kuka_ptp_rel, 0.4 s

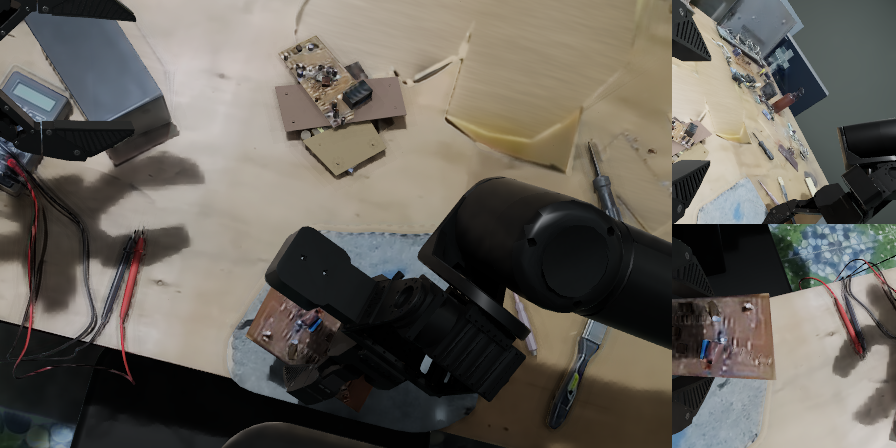R joints -58 -35 74 -127 -134 73 -62, 183 -3 104, -12 29 -95, 94 -27 -20, 70. L joints 9 93 -24 -103 36 -50 -27, 360 212 245, 33 -91 -24, -83 -16 -54, 90. Camera 153 66 854, 20 -8 -98, 24 -96 13

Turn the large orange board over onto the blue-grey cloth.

R: PTP_REL {A1 -6.51, A2 14.48, A3 19.27, A4 7.70, A5 -2.52, A6 -6.52, A7 -11.93}
R: GRIP(30.0)
L: PTP_REL {A1 2.60, A2 -1.54, A3 2.52, A4 2.93, A5 19.19, A6 17.64, A7 -19.26}
L: GRIP(89.8)
